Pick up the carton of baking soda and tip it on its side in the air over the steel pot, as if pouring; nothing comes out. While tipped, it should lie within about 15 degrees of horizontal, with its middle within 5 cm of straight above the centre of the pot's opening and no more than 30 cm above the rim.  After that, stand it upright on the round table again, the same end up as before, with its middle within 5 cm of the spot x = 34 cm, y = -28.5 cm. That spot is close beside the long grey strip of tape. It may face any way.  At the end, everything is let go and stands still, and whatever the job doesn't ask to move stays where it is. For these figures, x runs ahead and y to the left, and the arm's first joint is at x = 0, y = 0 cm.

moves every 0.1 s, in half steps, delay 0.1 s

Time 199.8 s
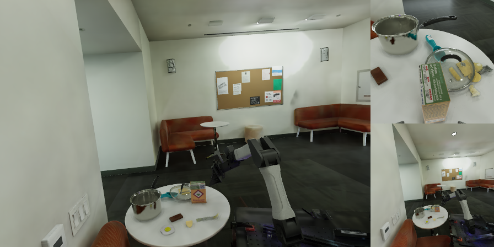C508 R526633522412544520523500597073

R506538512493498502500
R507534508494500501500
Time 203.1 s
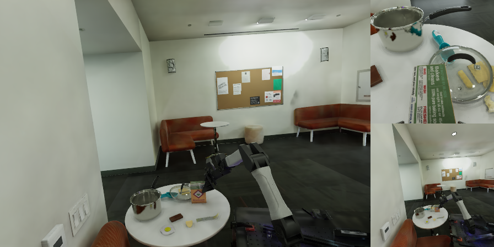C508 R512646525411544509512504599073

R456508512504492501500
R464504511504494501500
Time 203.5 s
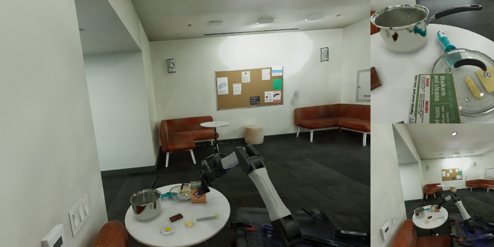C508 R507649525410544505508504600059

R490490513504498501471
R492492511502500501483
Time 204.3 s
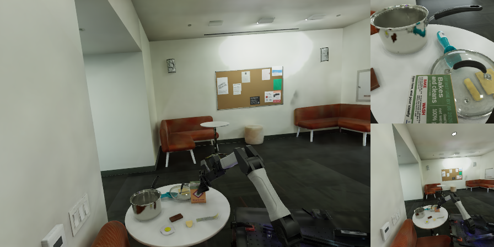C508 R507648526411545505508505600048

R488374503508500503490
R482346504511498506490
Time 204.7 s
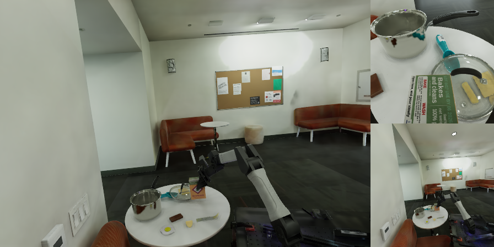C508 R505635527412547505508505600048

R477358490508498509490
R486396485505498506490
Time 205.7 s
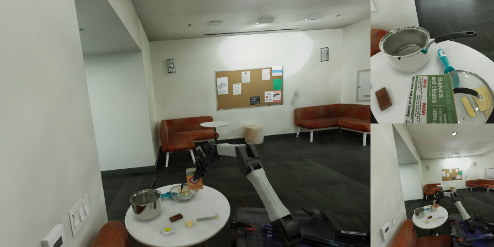C508 R503626526412547504509508599048

R494446501512498507490
R496454499510498507490
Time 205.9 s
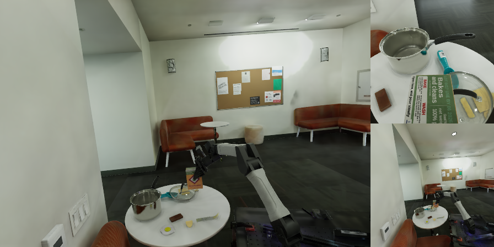C508 R503624526411546505509506599048

R497470498506498505490
R496490499
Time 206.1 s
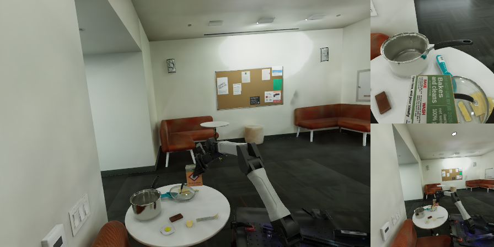C508 R502618526411544506508503600048

R496506502
R498516503
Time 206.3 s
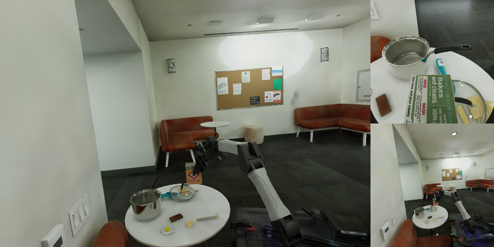C508 R502618526410544506508502600048

R498516503
R498516503
R498516503
R498516503
R499516504
R499516504
R499514504
R484496498502500504490
R469478494506502509490
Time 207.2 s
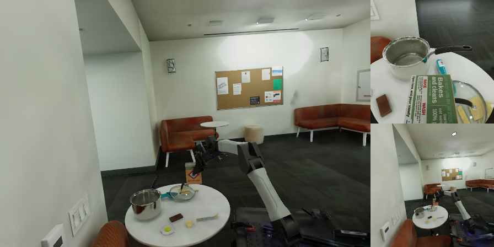C508 R502617526410543506508502600048

R439450484510504517490
R419428471510506523490
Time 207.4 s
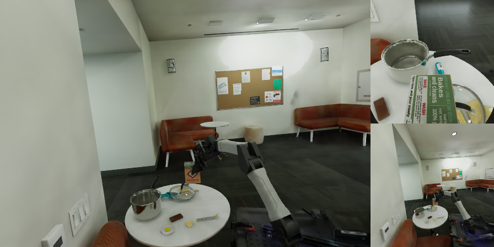C508 R496617526408539507508501600048

R403406462514510528490
R396378465520514533490
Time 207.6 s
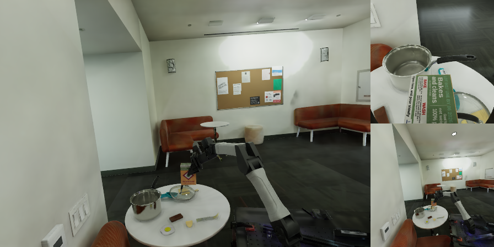C508 R490617522407537505507503600048

R406372475526518532490
R421378488526520532490
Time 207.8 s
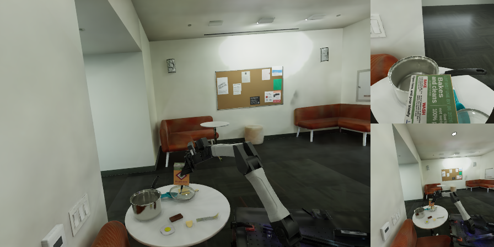C508 R479611518405530506506499600048

R436396499524522528490
R440418503519524524490
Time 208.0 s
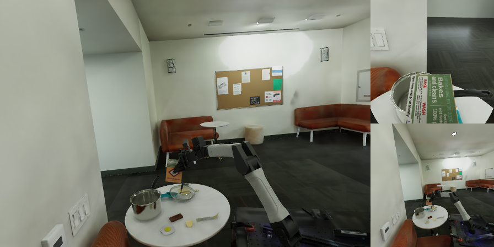C508 R471605515403523507506495600048

R442432504516524522490
R442438507516526522490
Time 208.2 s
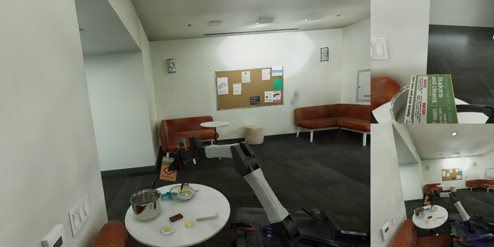C508 R464600513402517510509492599048

R435446506516524522490
R425452503515524524490
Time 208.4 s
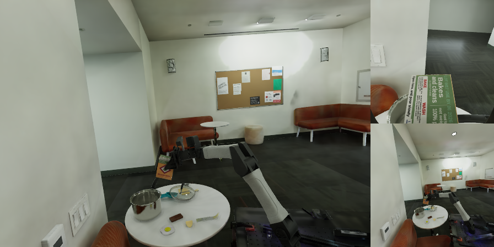C508 R460598511402514512510490599048

R422460507515522524490
R418468513515524524490
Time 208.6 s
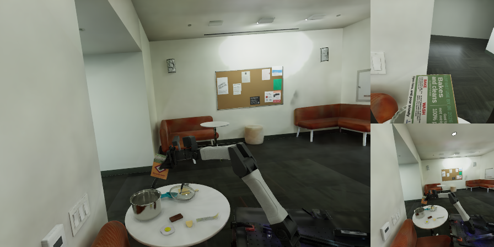C508 R453596507401510511510488599048

R422474521513526522490
R431472525513526522490
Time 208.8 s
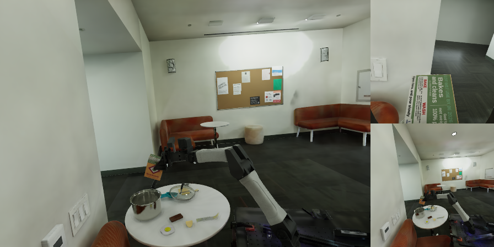C508 R446596505401506512511487599048

R453468532510526520490
R465464534511526518490
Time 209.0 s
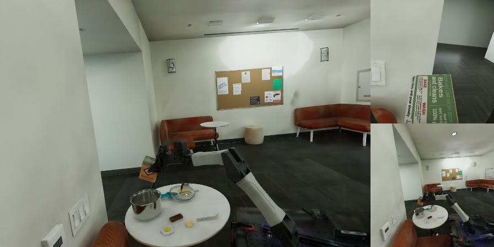C508 R440598504401504513512486598048

R472458534513524520490
R472456534513524520490
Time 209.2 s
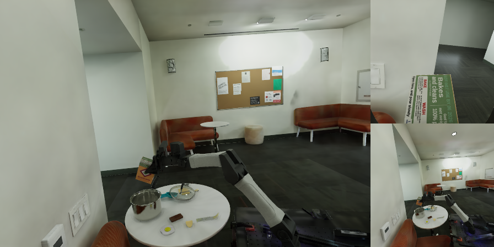C508 R437597503401503514513485598048

R476460535511524518490
R480466530510522517490
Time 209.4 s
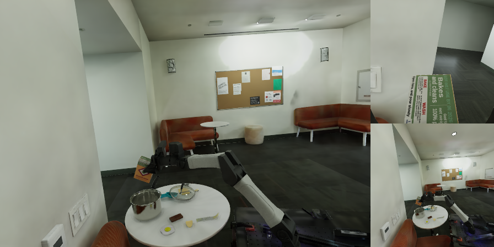C508 R434596504401500516515484597048

R482470527508520516490
R485472526508518516490
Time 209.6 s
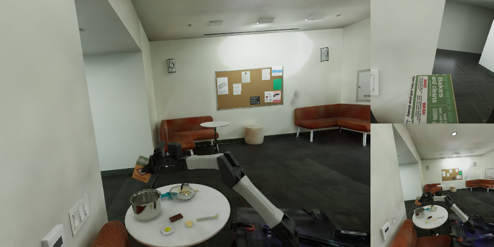C508 R433596503401499516516483597048

R486470529508520516490
R486468529508520516490
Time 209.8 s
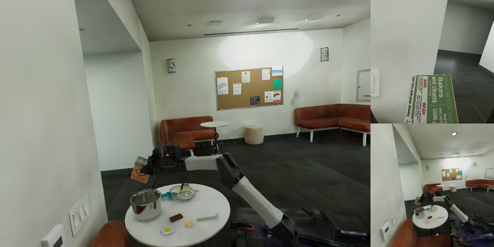C508 R431597503401499516516483597048

R490464530508520516490
R494464531531520508490
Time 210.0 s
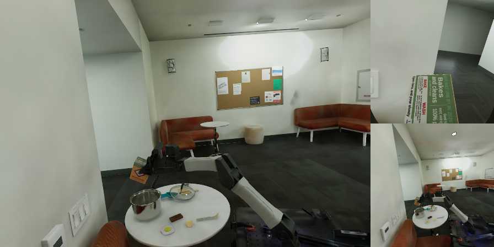C508 R430597503401498517517483597048

R502464531555522504490
R503464532582526497490
